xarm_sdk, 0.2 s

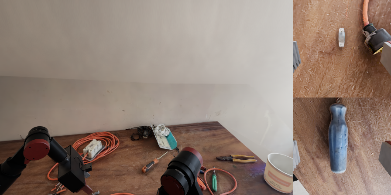R 296 0 94, 7 17 -98, 94 -34 1, 70. L 492 248 90, 16 -30 -94, -89 -46 0, 70. Base. Camera 93 1 632, 93 1 -38, 1 -100 0
right.set_servo_cartesian([295.5, 0.5, 94.1, 179.6, -10.5, 70.3])
right.set_gripper_position(848)
left.set_servo_cartesian([491.8, 247.5, 90.5, -179.7, -20.0, -62.5])
left.set_gripper_position(847)
base.move(0.0, 0.0, 0.0)

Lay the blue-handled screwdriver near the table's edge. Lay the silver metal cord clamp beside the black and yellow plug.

finish()
